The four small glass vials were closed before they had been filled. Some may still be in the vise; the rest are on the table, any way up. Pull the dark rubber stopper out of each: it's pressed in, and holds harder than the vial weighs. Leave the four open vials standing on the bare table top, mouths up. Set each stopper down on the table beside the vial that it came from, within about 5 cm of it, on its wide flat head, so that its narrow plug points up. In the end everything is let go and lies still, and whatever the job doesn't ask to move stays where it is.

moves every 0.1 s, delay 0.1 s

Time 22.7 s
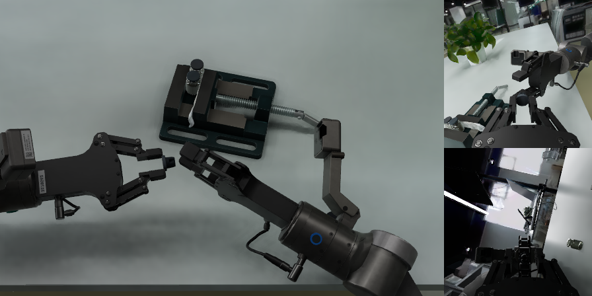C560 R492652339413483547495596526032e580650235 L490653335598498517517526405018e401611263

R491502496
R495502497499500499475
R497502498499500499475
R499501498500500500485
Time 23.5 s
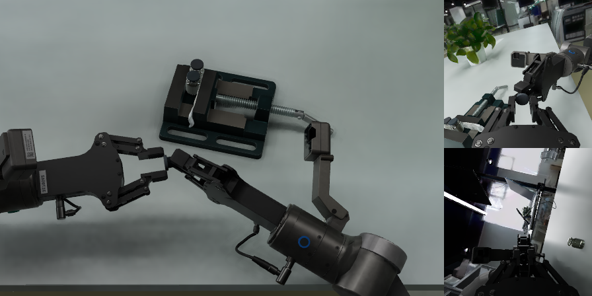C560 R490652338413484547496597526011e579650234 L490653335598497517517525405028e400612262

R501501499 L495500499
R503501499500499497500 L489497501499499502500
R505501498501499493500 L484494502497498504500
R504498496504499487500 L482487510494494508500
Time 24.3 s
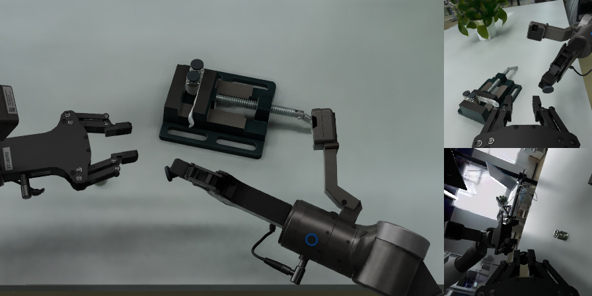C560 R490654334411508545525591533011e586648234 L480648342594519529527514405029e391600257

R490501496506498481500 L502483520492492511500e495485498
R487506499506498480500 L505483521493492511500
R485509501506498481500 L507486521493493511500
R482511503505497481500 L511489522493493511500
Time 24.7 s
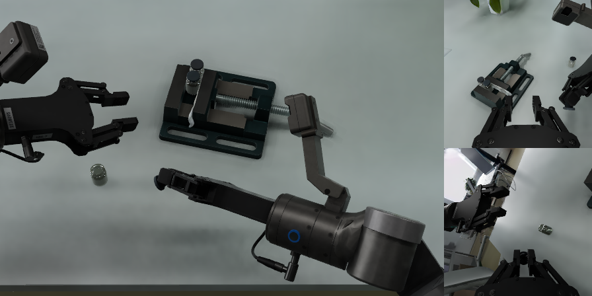C560 R485657334415529544548578541011e587646239 L480645351584539537537507407029e391593258

R481514504505497481500 L515493523492493511500
R480514506506498481500 L517496523492493511500
R481518507505498481500 L517498524493493511500
R481517508505498481500 L517501523493493512500
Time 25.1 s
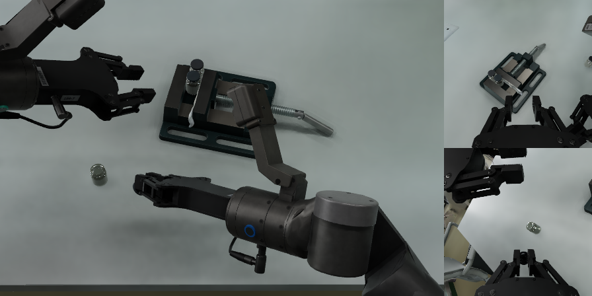C560 R479663335423546544564561547011e582644246 L484645359574555539546502411029e396588265

R483517509505498480500 L518502522492492512500
R484516507505498480500 L518502520492492511500e534496522
R485516507505498480500 L517502519492492511500e538498521
R488516506505498481500 L516501517492492510500
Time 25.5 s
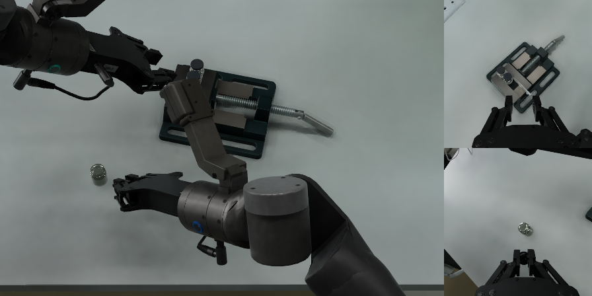C560 R471672338440565547578534553011e572641254 L489648368555574538557499418029e411585274

R491515506505498483500 L515501513493494509500
R494511504503499488500 L511499510495496506500
R496509503503499490500 L508500507495496505500
R498508504503499489500 L507500505495495506500
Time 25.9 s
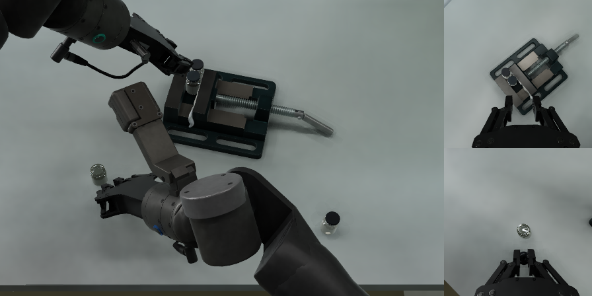C560 R468677339452572549581516556011e565639259 L492650372544583535564499423029e423583280

R498508503502500490500 L508499504496496505500
R498506503502500492500e494489512 L507500504497497504500
R499507503502499493500e498488513 L506501504496496505500
R501506504503499492500 L507501504495496505500
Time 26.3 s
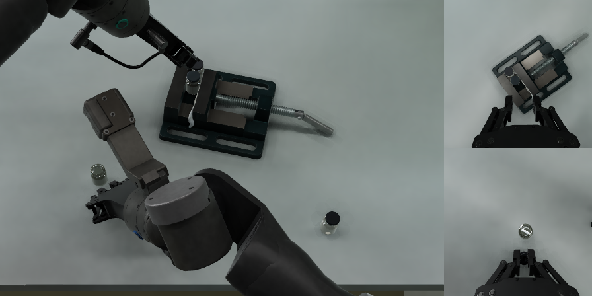C560 R467679339459576551582506557011e562637262 L494650374536587533568500427029e432582282

R500505503502500495500 L507500503496497503500
R499503501 L504500503498498502500
R502502502e504492507 L503500501498498502500
R501501502500500500519e505491508 L504500499
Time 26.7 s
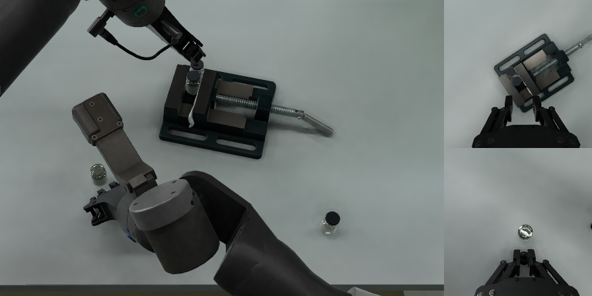C560 R466681339462577552581501558011e561635264 L495651376529591530571501430029e441582283

R503500504501500499519 L504500499
R502500502500501499514 L503500499
R502500501 L503500498
L503501498
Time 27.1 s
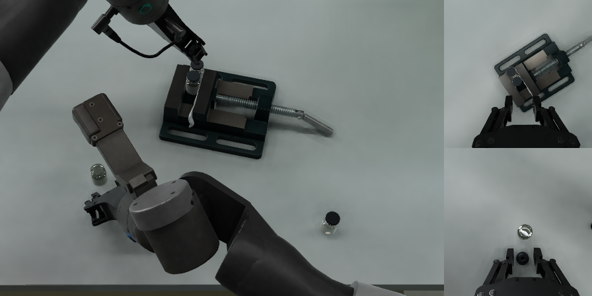C560 R467681340463577552582500558029e562633265 L496650376529591530571500430029e443582283

L502501499
L500501499
hold
hold
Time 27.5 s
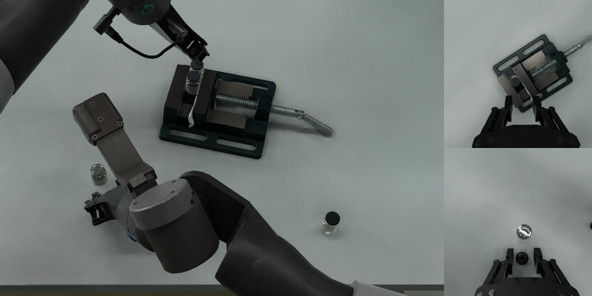C560 R467681340463577552582500558029e562633265 L496650375529591530571500430029e443582283

hold
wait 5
R501496499502500501500 L500502500501498500500
R502493497503500503500 L500503500501496499500
R504488493506500505500 L501506498502493498500
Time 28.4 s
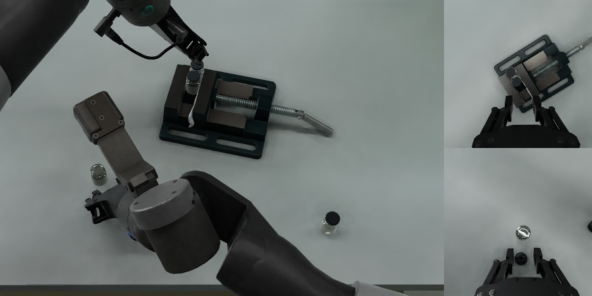C560 R468680340462575554582500557029e564634264 L496651376529590532574501432029e441583283

R505483490509499506500 L501508499504490497500
R507486490510499506500 L503510497503489497500
R509492491510499506500 L503510496503489497500
R517499491509499507508 L504510497504489496500
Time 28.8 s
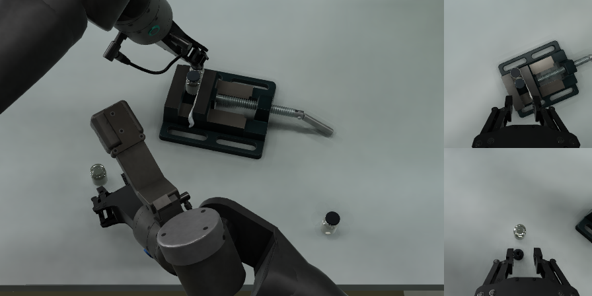C560 R471673338456563564582499557029e574636260 L495654376525588542584502446029e434589282

R523501491509499507508 L502511498504488496500e489512497
R527503491509500506506 L502512498503489497500e493510498
R522502490508499505500 L500511500504490499500
R514503492504499503500 L502508499502493498500
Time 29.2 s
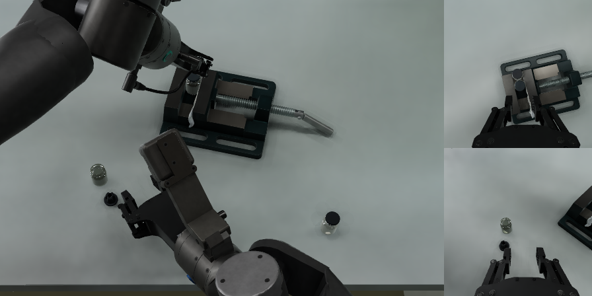C560 R480673337451551571582499557037e585637254 L495657376521584550591502459029e431594281

R512502494504499503500 L502507498501495499500
R511500495505499504500 L500504501502495499500
R512503494503500502500 L502505500502495498500
R508502494502500502500 L501505500501496499500
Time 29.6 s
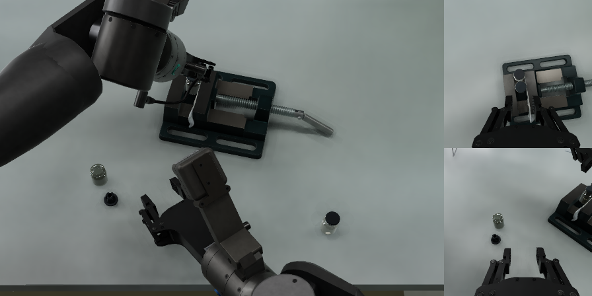C560 R486673335449544574582500557037e592637249 L495660376518582554595501468029e430597281

R506500496503499502500 L501504499501497499500
R504502496 L502502500
R504502496501499501500 L502503499501497499500
R504501496502499502500 L500503501502495499500
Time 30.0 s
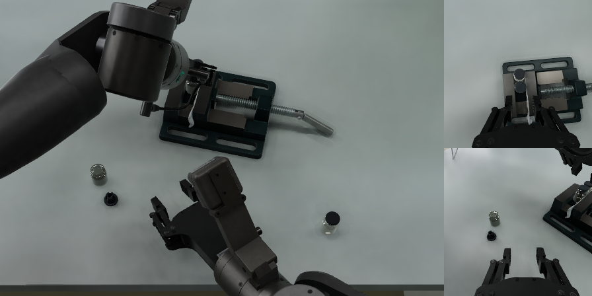C560 R488672335448540575582500557037e595636247 L495661376516581556596500472029e430599280

R507502496 L502505499502496499500
R504502496 L503503499
R500501497 L503501499
R498500497 L502499500
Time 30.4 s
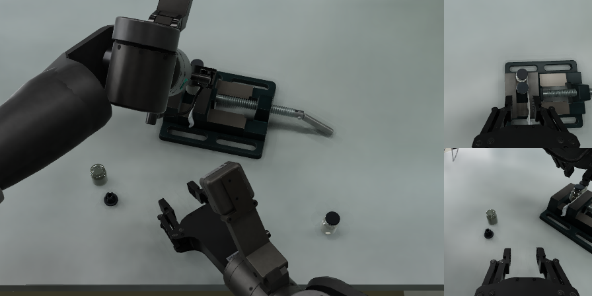C560 R490673335447539576582500557037e596636246 L495663376514580558597500476029e430601280

R498500497 L502500500
R498500497 L502500500
R499501497
hold
hold
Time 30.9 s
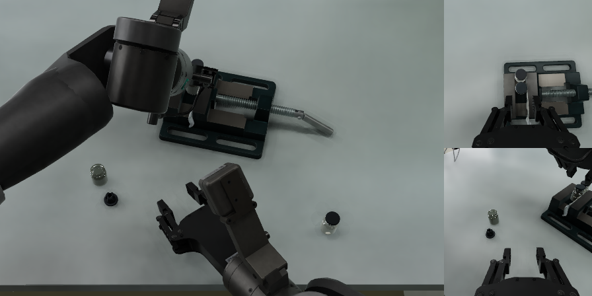C560 R490673334447539575582500558037e596636246 L496663376515580558597500476029e430601280

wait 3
L501504503
L501507505
L502513508
L502516511
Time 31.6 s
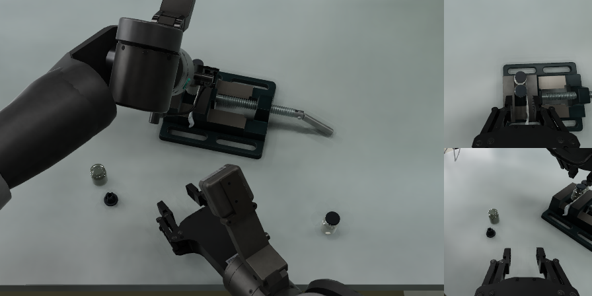C560 R490673334447539575582500558037e596636245 L496665378515580558597500476029e433601280

L502516509
L501513508
L500508505
L500505503
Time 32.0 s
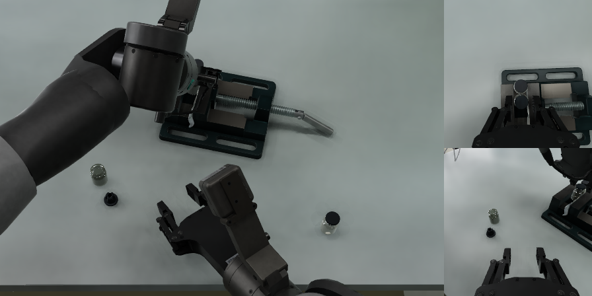C560 R490673334447539575582500558037e596636245 L497670381515580558597500476029e437602281

L499502502500499500481
L500501500500499500481
L500500500500500500487
L500500500500500500492
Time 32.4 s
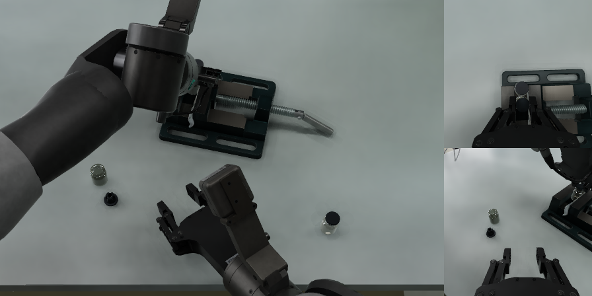C560 R490673334447539575582500558037e596636245 L497671382514580558597500476018e439603281

L500499500499500500492
L500497500499500500492
L500492500
L500487500
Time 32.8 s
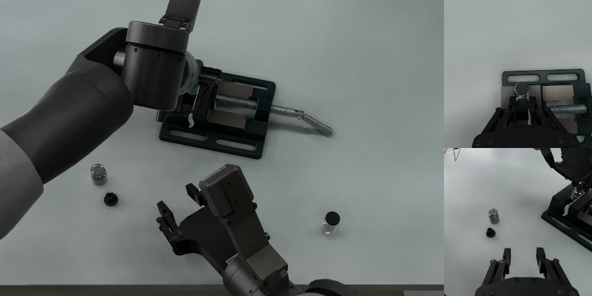C560 R490673334447539575582500558037e596636245 L497670382514581557597500476018e439602281

L500481501
L500477502
L500481502
L499485502
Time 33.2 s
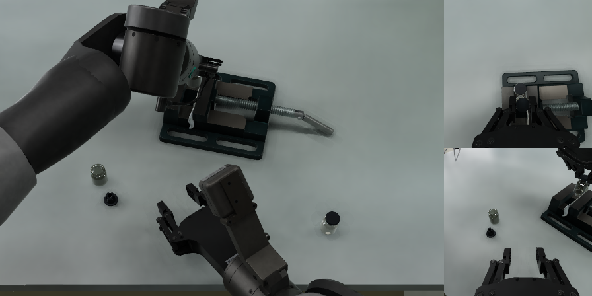C560 R490673334447539575582500558037e596636245 L497665382514581557597500476018e438600281

L498492501
L499496501
L499498501
L499498501
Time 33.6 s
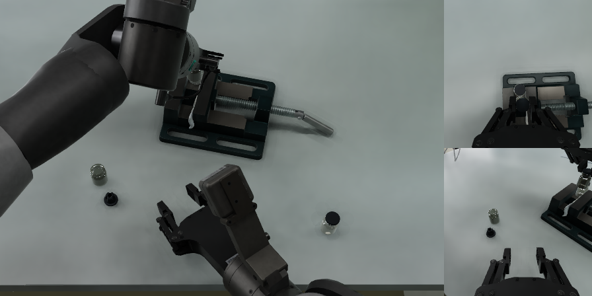C560 R490673334447539575582500558037e596636245 L497662382514580558597500476018e437599282

L499498501
L499498501
L499498501
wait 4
L498501495500503500490
L496502490500506500490
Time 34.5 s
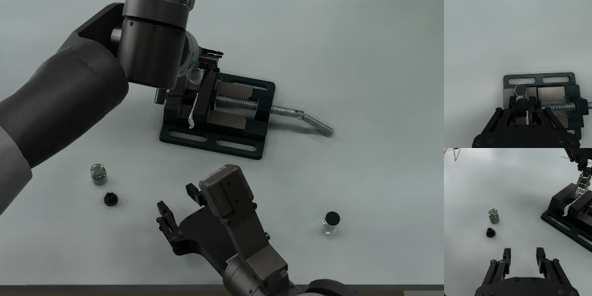C560 R490673334447539575582500558037e596636245 L497662381515580558597499475018e434599281

L491505479500512500490
L489507469500516500490
L490507477500511501490
L492508476500511501490
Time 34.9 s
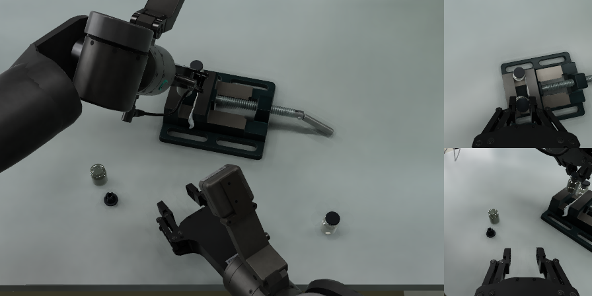C560 R490673334447539575582500558037e596636245 L494662374524580555592500461018e423599279

L492508469500516500490
L489508477499511500490
L490506478499511500490e477502489
L492505472500516500490e474500487
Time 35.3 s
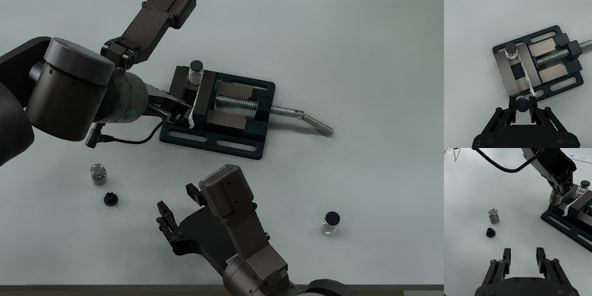C560 R490673334447539575582500558037e596636245 L491664363534580550582500443018e411598274

L488510469499517500490
L489512471499518500490
L491512477500518500490
L491515480500518501490
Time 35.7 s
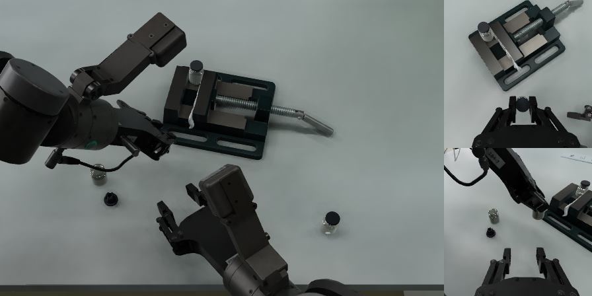C560 R490673334447539575582500558037e596636245 L487668352546580539565500424018e404596270

L493518483500518501490
L493519488500517501490
L494517493499512501490
L496514496499507500490
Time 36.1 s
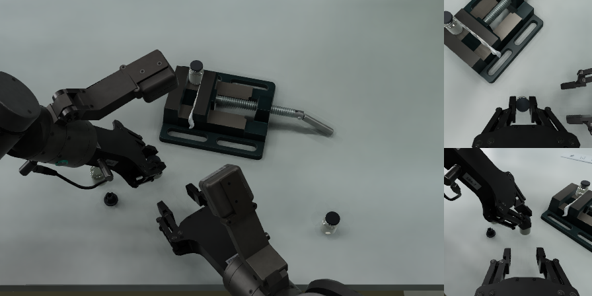C560 R490673334447539575582500558037e596636245 L485675347553580527546500411018e402595269

L500508498500504500490e502506500
L500507498
L502504497499500500514
L502503498499500500512
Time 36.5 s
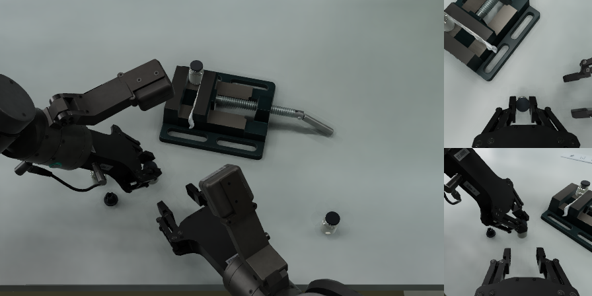C560 R490673334447539575582500558037e596636245 L484677346554580526543500410020e402596269

L502501498500500500509
L502499498
L501495498498501502500
L499491500497501505500
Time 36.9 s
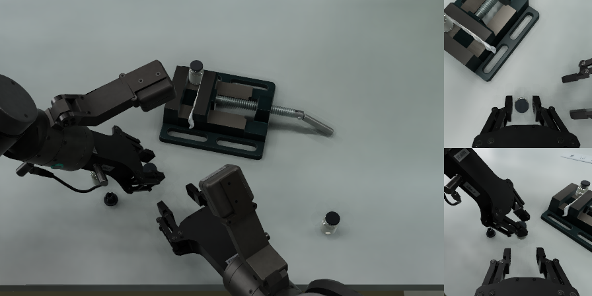C560 R490673334447539575582500558037e596636245 L484676346553581525543499410029e404595270

L500487504496501510500
L499487504495500514500
R499500501501502500500 L500488506494501515500
R498500502501503500500 L499491506494501515500
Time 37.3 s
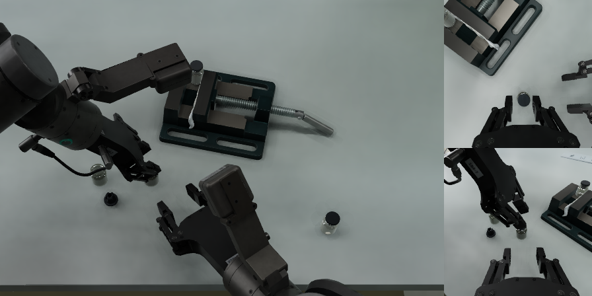C560 R490673334448538576582499557037e595637246 L483672347538591517543499410029e411589274

R494501504500505500500 L498494506494500515500
R495501506500508500500 L499496505494500514500
R496500504500506500500 L500498504497501510500
R497501504500505500500 L499498503497501509500
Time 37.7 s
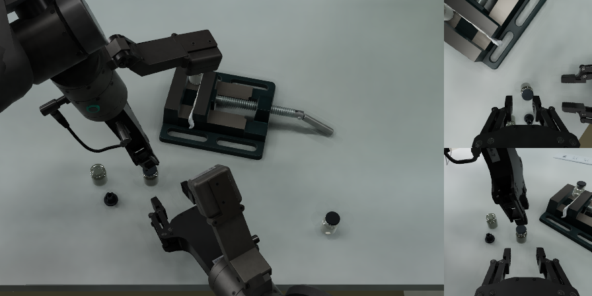C560 R488673335453538580586500551037e591639246 L483670349521597510543500410029e423583280

R497501506500507500500 L498499501496500511500
R495501505500506500500 L500499502496500510500
R496501505500505500500 L500499502496500509500
R498501505500504500500 L498500502497500510500
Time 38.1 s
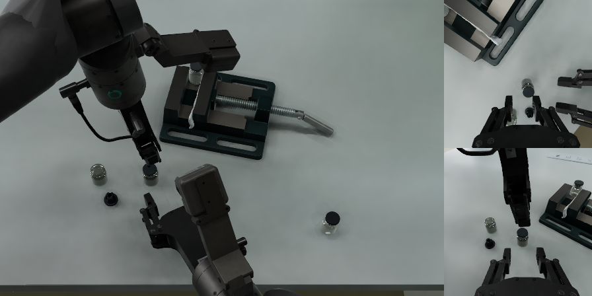C560 R486673336458538583589500545037e587641246 L482669348510599503543499410029e433581282

R499500503 L500500502499500506500
R501500502
R502500502
R502500502
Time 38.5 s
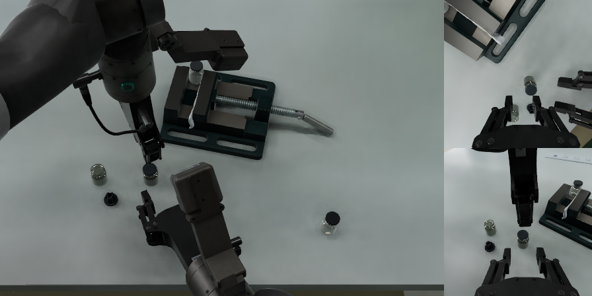C560 R485673337460538583590500544037e585642247 L482669349503600502543500410029e439580283

R502500502
hold
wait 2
R498503503 L501504495
R496505506 L503507491
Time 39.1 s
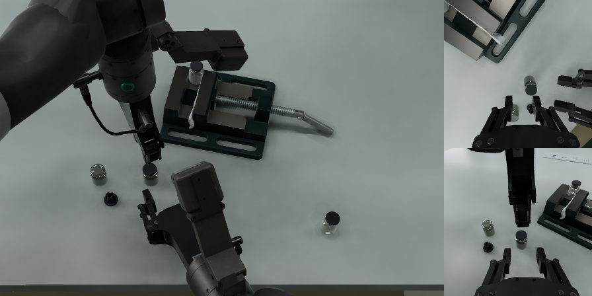C560 R486674338461538584591500543037e584642247 L482670349503600502543501410029e439581283

R493508510 L503512489
R492509513 L502514491
R495506509 L501511494
R496505508 L501507497
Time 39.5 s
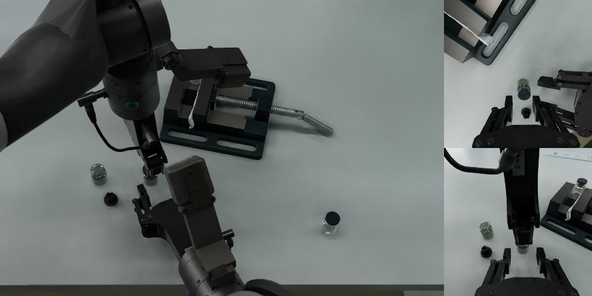C560 R483677341461538584591500542037e581643248 L483673346503600502543501410029e437582283

R495505508 L500506499
R495505508 L499506499e504499500
R496503506 L499504500e504498500
R497503506 L497501502
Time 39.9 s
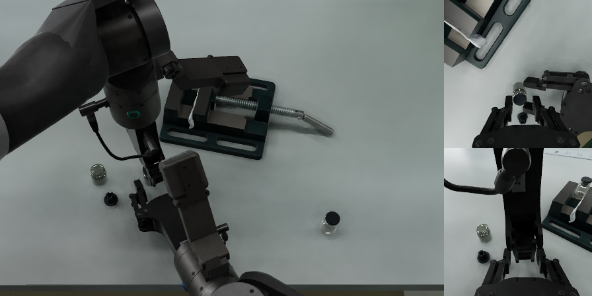C560 R482679344461538584591500542037e579643250 L483676345504600501543499410029e437583283

R497503506 L500501502
R497503506 L500502501
R497501504
R497501503
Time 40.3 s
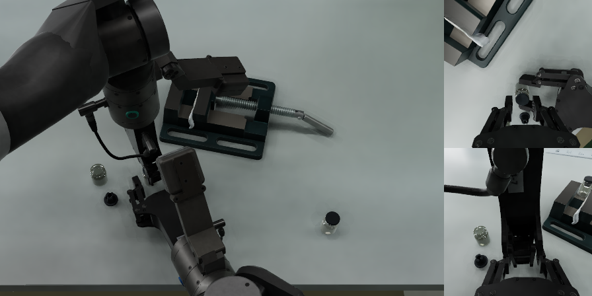C560 R481681346461538584591500542037e577643251 L482677345503600501543500410029e437582283

R497501503
R498500502500500500463 L500501500500501500484e505497500
R499499501500500500463 L500500500500500500484e505496500
R499499500500500500475 L499498502500500501489
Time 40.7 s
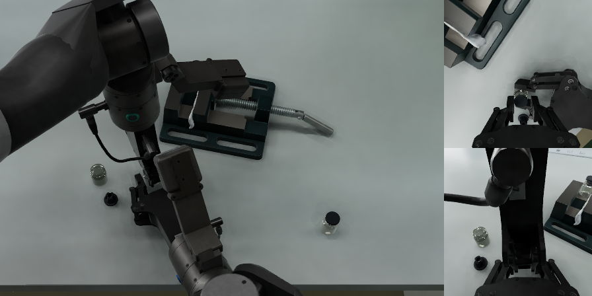C560 R480681347461538584591500542022e576643251 L483677345503600501543499410021e438582283

R500499500500500500481 L500498502500500500494
R500500500500500500481 L500499502500500500494
R500500500500500500481 L500499501500500500494
L500499501500500500514
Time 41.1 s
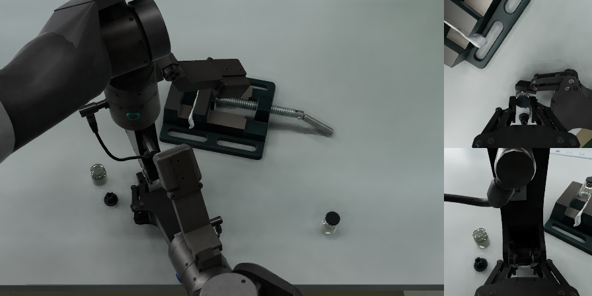C560 R480681347461538584591500542020e576643251 L483677345503600501543499410019e439582283

L500499501500500500511
L500500500500500500508
L501501498
L501501498
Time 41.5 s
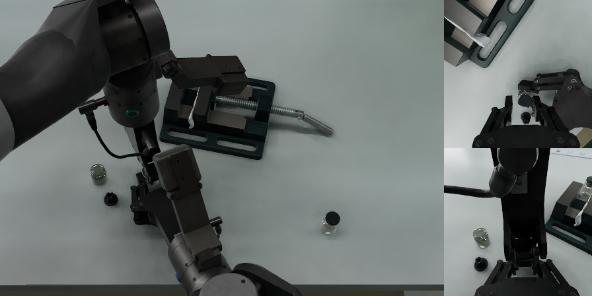C560 R480681347461538584591500542020e576643251 L483677345503600501543500410029e439581283

hold
hold
L501500499
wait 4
L500499500500500500484
L500500500500500500484
L500500500500500500489
L499500501501500500494
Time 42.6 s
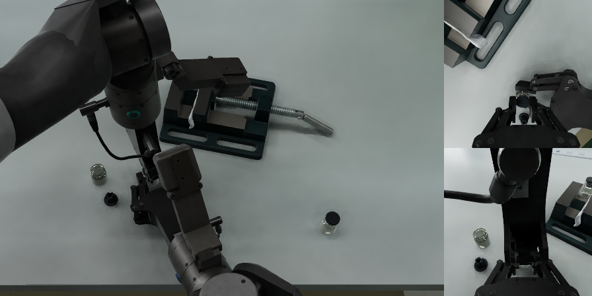C560 R480681347461538584591500542020e576643251 L483677345503600501543499410019e439581283

L499500501501500500494
L499499501500500500494
L499499501500500500504
hold
